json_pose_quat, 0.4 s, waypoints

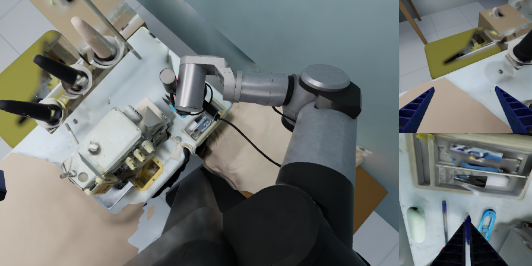R 301 -263 33, 0 0 -100, -33 94 0, 8. L 437 331 230, 78 -19 -60, -26 -97 -3, 103. Camera 169 -201 727, 2 -4 -100, -60 -80 2
{"right": {"position": [0.301, -0.263, 0.033], "rotation": [0.000, -0.167, 0.986, -0.001], "gripper": 0.008}, "left": {"position": [0.437, 0.331, 0.230], "rotation": [0.044, 0.885, -0.123, 0.446], "gripper": 0.103}}

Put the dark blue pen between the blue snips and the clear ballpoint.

{"right": {"position": [0.304, -0.263, 0.024], "rotation": [0.001, -0.153, 0.988, -0.002], "gripper": 0.000}}
